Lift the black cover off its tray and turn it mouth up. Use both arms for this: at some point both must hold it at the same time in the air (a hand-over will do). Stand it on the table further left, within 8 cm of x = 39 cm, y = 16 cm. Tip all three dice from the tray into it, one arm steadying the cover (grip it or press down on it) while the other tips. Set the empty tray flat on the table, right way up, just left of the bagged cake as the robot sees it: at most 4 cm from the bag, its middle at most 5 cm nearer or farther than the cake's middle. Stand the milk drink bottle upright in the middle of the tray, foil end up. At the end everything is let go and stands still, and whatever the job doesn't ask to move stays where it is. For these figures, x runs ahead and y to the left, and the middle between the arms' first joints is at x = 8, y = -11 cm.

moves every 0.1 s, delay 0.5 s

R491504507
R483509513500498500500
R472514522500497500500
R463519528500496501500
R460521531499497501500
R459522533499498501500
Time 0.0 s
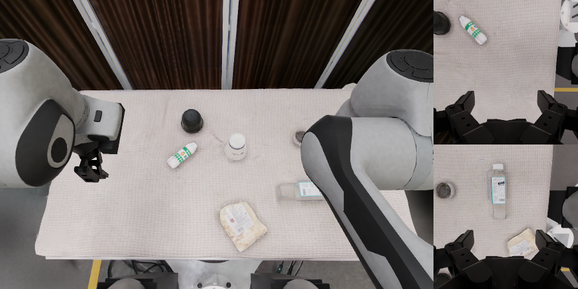C566 R562649304501600495501495400085e560561189 L438645307501600502498502400085e435562188

R459523534499498501500
R458523534499498502500
R466518527
R466518528499499502500
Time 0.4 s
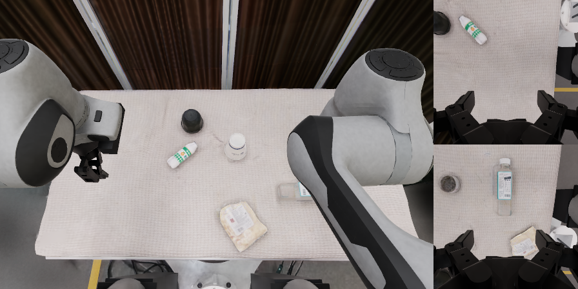C566 R555652309502600497506497400085e560559194 L438645307501600502498502400085e435562188

R465519529499498501500
R460520532499498501500
R466518526
R464520527499499502500
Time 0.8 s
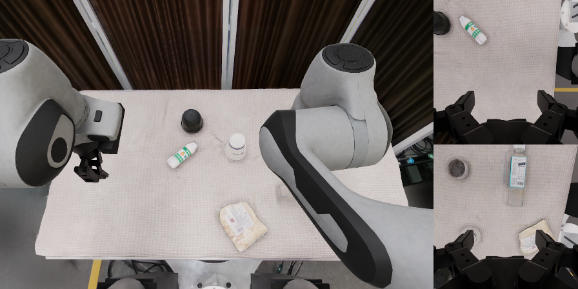C566 R545658317502600497510497401085e560556206 L438645307501600502498502400085e435562188

R464521529499498502500
R460522532500498502500
R466519526
R465520527499499501500
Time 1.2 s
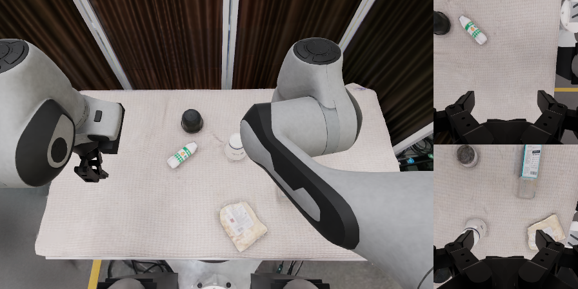C566 R536662324503600498513497401085e558554216 L438645307501600502498502400085e435562188

R464521529499498501500
R461522532500498500500
R468519528
R468521529500498500500
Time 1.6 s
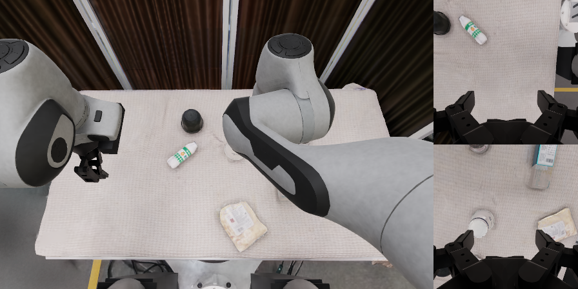C566 R529665330502600498516498401085e557554225 L438645307501600502498502400085e435562188

R467522530500497500500
R463523533501497500500
R469520528
R467521529500498499500
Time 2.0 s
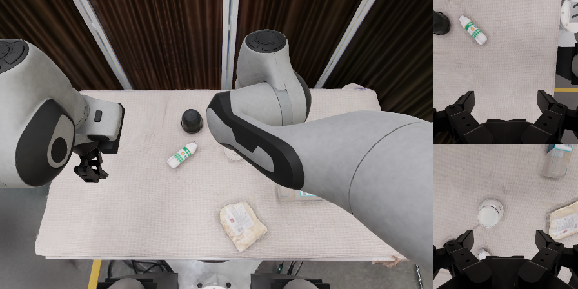C566 R518670337501600498519498402085e555555237 L438645307501600502498502400085e435562188

R465522530500498499500
R462523533501497500500
R468520528
R467522529500498500500
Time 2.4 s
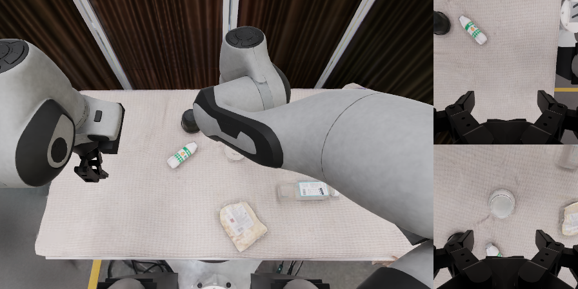C566 R510675344500600498523498403085e552558247 L438645307501600502498502400085e435562188

R465522531501498499500
R461523534501498499500
R467520528
R468521526500498500500
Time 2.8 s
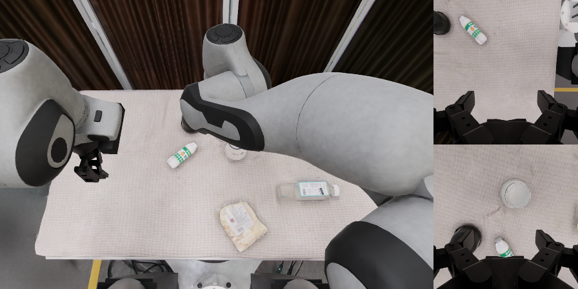C566 R502678350500600499526498403085e550561255 L438645307501600502498502400085e435562188

R472519525
R474517524500498499500
R477516521
R481514517
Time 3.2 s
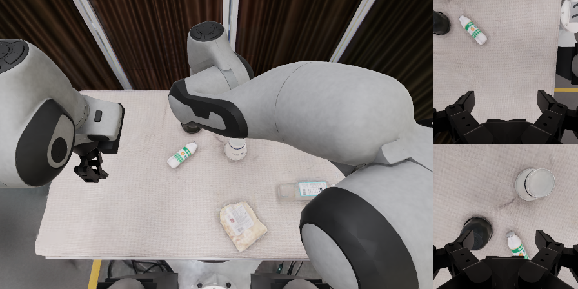C566 R492683358500600500529500404085e546567265 L438645307501600502498502400085e435562188

R484512514
R487510512499500498500
R489509511
R490509510
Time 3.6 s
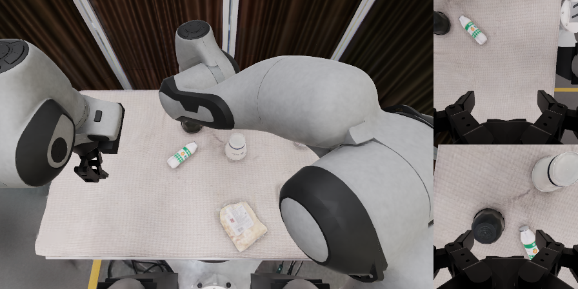C566 R486687363499600500531501405085e543572271 L438645307501600502498502400085e435562188

R491509509
R491509509499500498500
R492508508
R494507506
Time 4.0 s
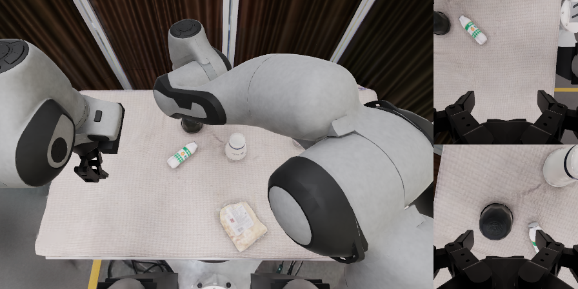C566 R481689367499600500533501405085e541576275 L438645307501600502498502400085e435562188

R496506504
R498505503
R499505502
R499505502
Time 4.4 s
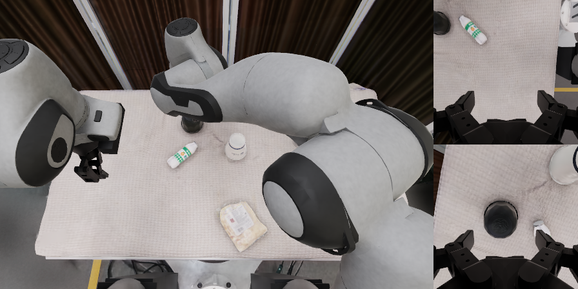C566 R479690369498600500533501406085e540578277 L438645307501600502498502400085e435562188

R499504502
R499504502
R500502501
hold
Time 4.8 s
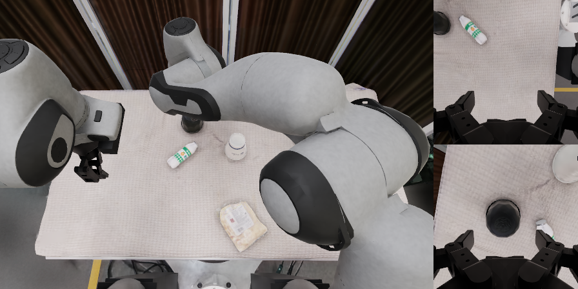C566 R478691369499600500533500406085e539579278 L438645307501600502498502400085e435562188

hold
hold
hold
hold
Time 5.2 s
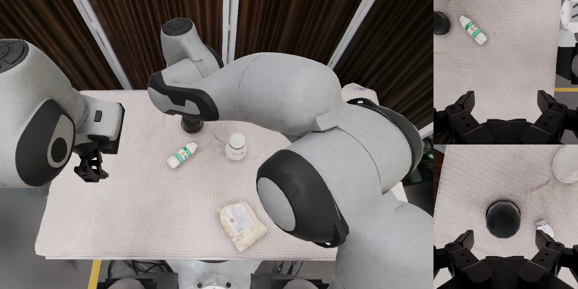C566 R478692369500600499533499406085e539580279 L438645307501600502498502400085e435562188

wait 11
R500511499
R500522499
R499534500
R498541502
R496542505
R496538506
R495531506
R495524507503500502500
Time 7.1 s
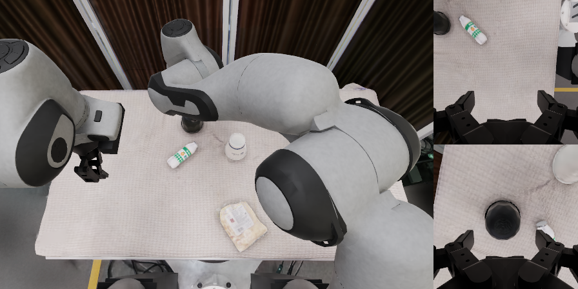C566 R479694369501600498533498406085e538581280 L438645307501600502498502400085e435562188

R495519508503500502500
R495516507503500501500
R496516507
R496516507
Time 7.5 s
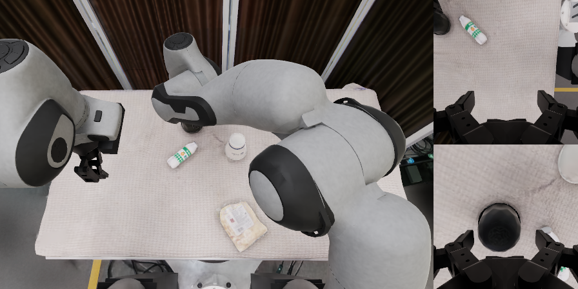C566 R479704368502600497533497406085e537585282 L438645307501600502498502400085e435562188

R496516507
R496515507
R496513507
R495511507
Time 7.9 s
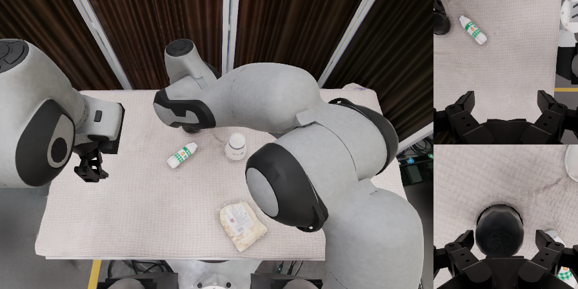C566 R479708368502600498533497406085e536586284 L438645307501600502498502400085e435562188

R495510507
R495509507
R495508508502501502460
R496508508502501502460
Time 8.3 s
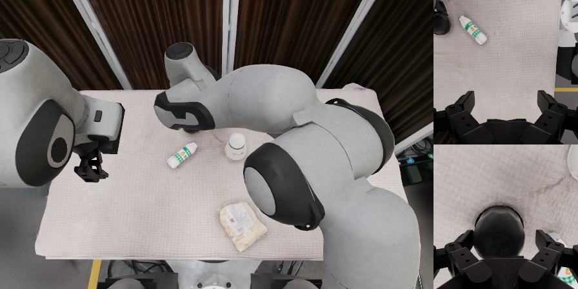C566 R479710368502600498534497406085e536587284 L438645307501600502498502400085e435562188

R496508508502500502460
R497508506501500502460
R497508505501500501460
R497508505501500501460
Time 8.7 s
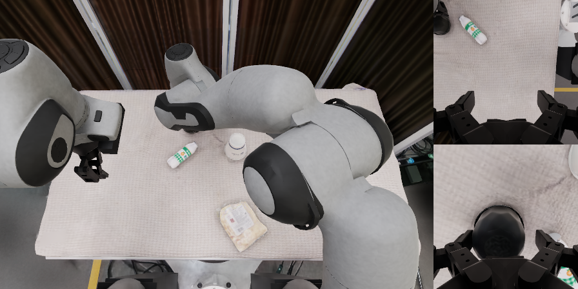C566 R478710368502600498533497406082e535588284 L438645307501600502498502400085e435562188

R497508505501500501460
R497508504
R497508504
R497508504
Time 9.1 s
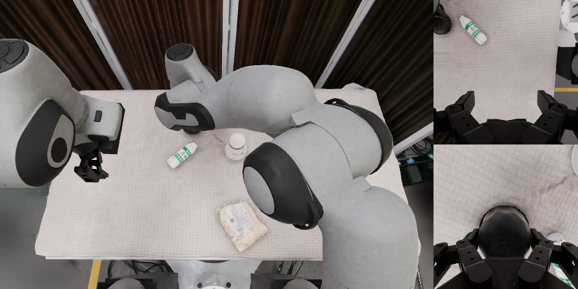C566 R478710369501600499533499406067e535588285 L438645307501600502498502400085e435562188

R497508504
R497508504
R497508504
R497508504
R497508504
R497508504
R497508504
R497508504
R497508504
R497502504 L502502502497498498500
R497497504 L505504504495497495500
R497490504 L509508507490494491500
R498484504 L512511510485492487500
R498472503 L514513514481490485500
R499460501 L516515517479489483500
R501449494497499504490 L517515518479489484500
R502442487494497507490 L517514518479490484500
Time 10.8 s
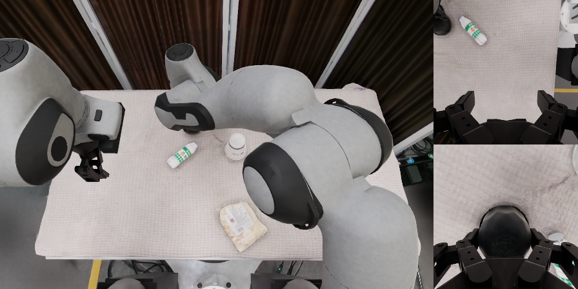C566 R478710369501600500533499406067e535588284 L439646308504600500499500400085e435561191

R503448483492497508490 L515510515483492487500
R506458477489494513490 L515510516482492487500
R508470470487492517490 L517509516481491486500
R509478465485491521490 L518510517480490484500
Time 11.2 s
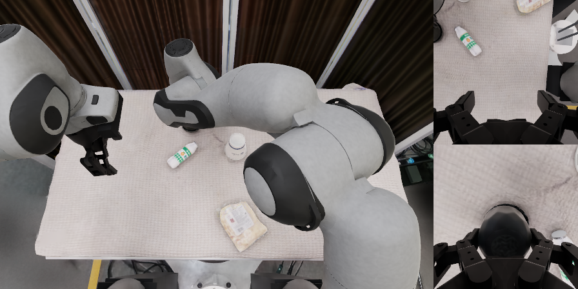C566 R477704372500600502533502406067e537586283 L442649311520597486508484402085e434557203

R511480462484490522490 L518512519479489483500
R510479462484490522490 L518514520478489483500
R507477461485490523490 L517515520478490483500
R505475461485490524490 L517515521478490483500
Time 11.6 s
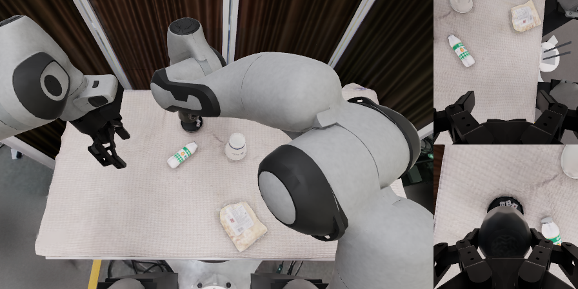C566 R476691370489599495535499406067e542581281 L446653314535590473512467406085e433554219

R503474461486489524490 L517514521478490483500
R503474462486489524490 L516513521478489482500
R503474463486490524490 L515513521478489482500
R502474464486490525490 L514513522478489482500
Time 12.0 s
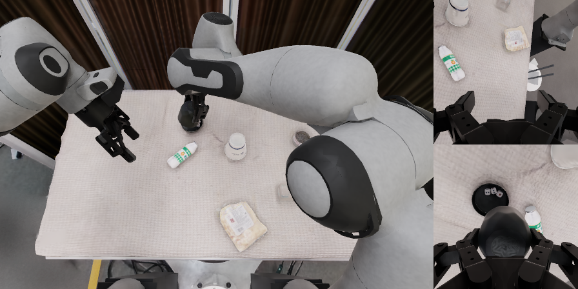C566 R479688363470593479542493409067e550578281 L451656318552576462515448416085e433555235

R501475465486490526490 L513513522478489483500
R500476467486490527490 L513513522478490483500
R499476468486491528490 L513513522478490482500
R498475469486491528490 L513513522478490482500
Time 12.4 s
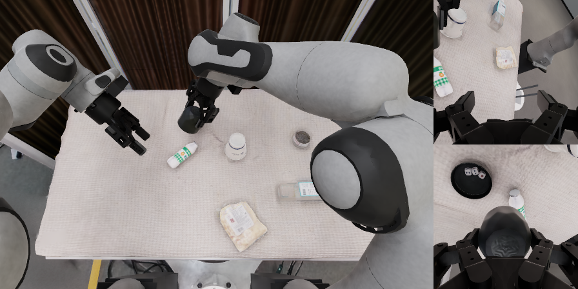C566 R481684355453581464550491414067e557578281 L457660322568558455512431429085e432559252

R498474471486491528490 L514513522478490482500
R498474474488492527490 L513513522479490483500
R497474479489493525490 L513511520481491484500
R496475485492495521490 L510509517485493486500
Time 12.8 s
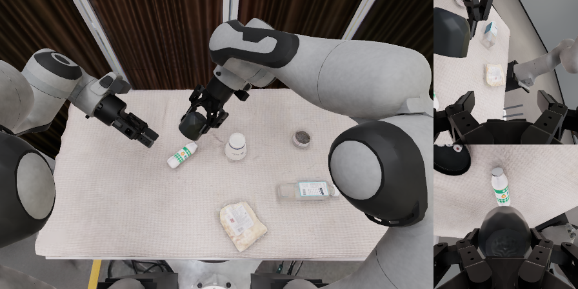C566 R483679346441563450559490420067e563579283 L461664327582536454506416445085e430567267

R495477489494496518490 L508506515487495488500
R495477493495496515490 L507504513488496490500
R495478494496497513490 L506502513489496491500
R496478495497497513490 L506502512490496491500
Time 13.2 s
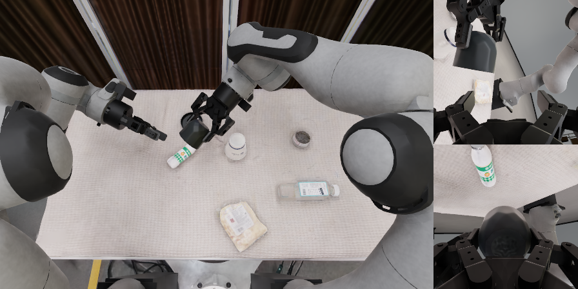C566 R485676338434543438566493425067e568583286 L465668331590513459497407463085e428575278

R496479497498498511490 L505502511491496491500
R497481498498498510490 L505503511490496491500
R496481499499499509490 L504502509492497493500
R496482499499499509490 L502501508494498494500
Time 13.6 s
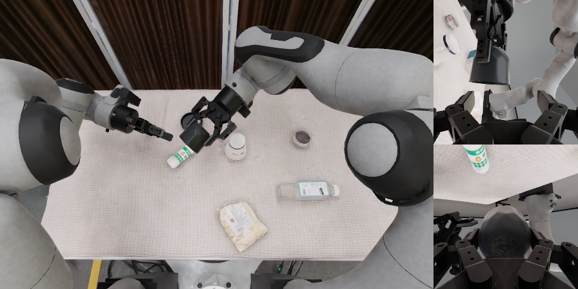C566 R485675335433534434568495427067e571586287 L468671334593501464490404472085e426581284

R496482499499499508490 L501500506496499496500
R497482499499499508490 L500498506497500497500
R498485500500499507490 L500497505497500497500
R499491500500500504490 L500497505497500497500
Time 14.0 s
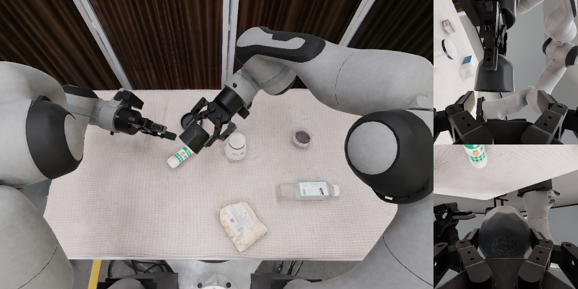C566 R485674335432531433569495428067e572587288 L469671336594493467485404478085e425584286

R499496500 L500499504
L500501503
hold
hold
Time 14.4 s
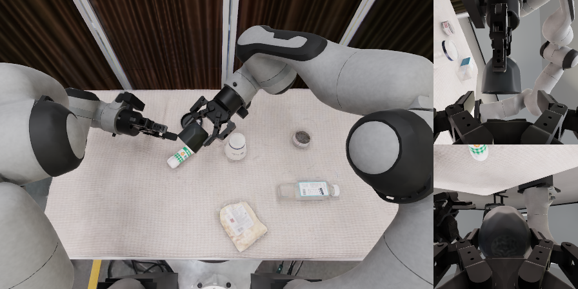C566 R484671334431527433570499428067e572587288 L469672336594490468483403480085e424586288

hold
hold
hold
hold
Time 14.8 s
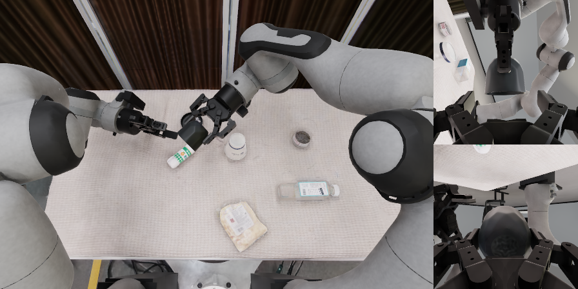C566 R484669334431526433570500428067e573587288 L469672338594487469481403482085e423587288

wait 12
L510498495
L519497492
L528497488
L531499487
L530501488
L521502491501499503500
L516502493501498503500
